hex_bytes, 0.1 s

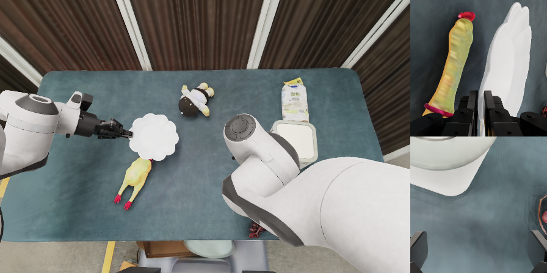R 169 753 199, 31 95 -2, 22 -10 -97, 80. L -271 713 309, 76 65 2, 65 -76 4, 5. Camera 845, -1 92 39, 100 1 0

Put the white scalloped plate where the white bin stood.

7D287380B8157A07881087BE8528967FB8197F9FFF
